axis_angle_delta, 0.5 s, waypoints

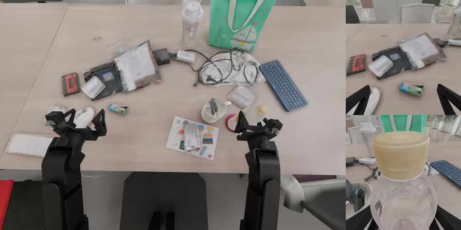R 453 -337 144, 97 -3 -25, -4 -100 -3, 61. L 444 234 180, 94 0 -35, 0 -100 1, 99. Camera 304 -64 625, 29 1 -96, 1 -100 -1

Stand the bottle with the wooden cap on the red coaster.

right position: 0.1 -0.6 -0.5; rotation: -0.77 0.50 0.40 1.3; gripper: 5.0
left gripper: 9.9
